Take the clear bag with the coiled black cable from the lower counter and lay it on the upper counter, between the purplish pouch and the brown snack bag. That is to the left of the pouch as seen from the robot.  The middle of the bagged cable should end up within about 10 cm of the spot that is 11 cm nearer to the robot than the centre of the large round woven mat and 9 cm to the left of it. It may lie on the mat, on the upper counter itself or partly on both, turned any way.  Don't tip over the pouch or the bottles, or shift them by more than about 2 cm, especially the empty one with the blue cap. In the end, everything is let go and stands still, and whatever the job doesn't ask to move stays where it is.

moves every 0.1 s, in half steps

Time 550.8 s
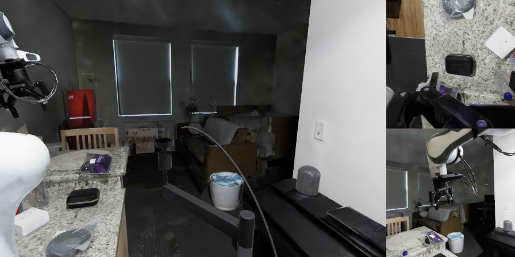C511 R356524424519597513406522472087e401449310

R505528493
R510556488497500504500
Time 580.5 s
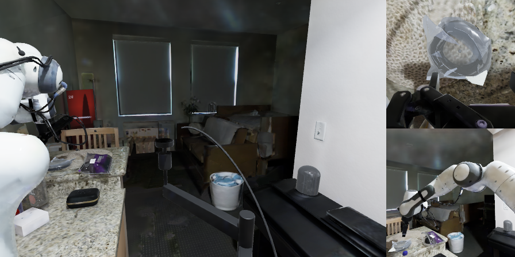C511 R307579506486593533487531406088e377486388

hold
hold
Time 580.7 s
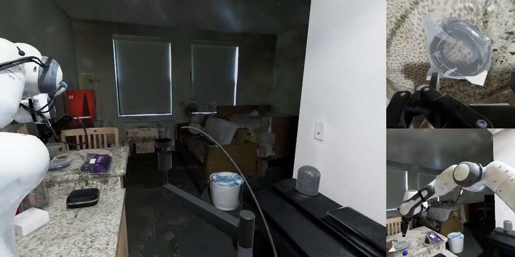C511 R307579506486593533487531406088e377486388

hold
hold
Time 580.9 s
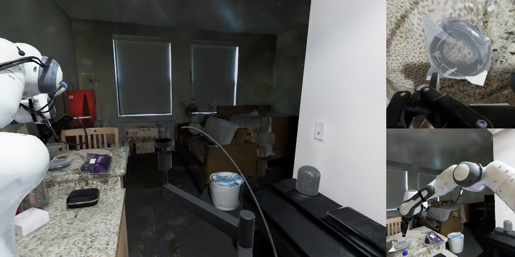C511 R307579506486593533487531406088e377486388

hold
hold
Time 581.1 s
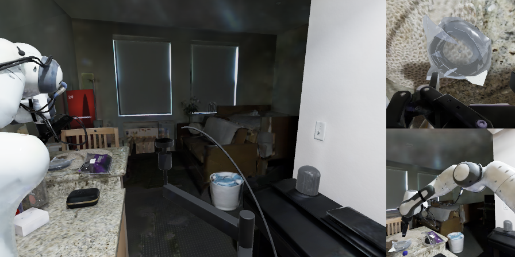C511 R307579506486593533487531406088e377486388

done
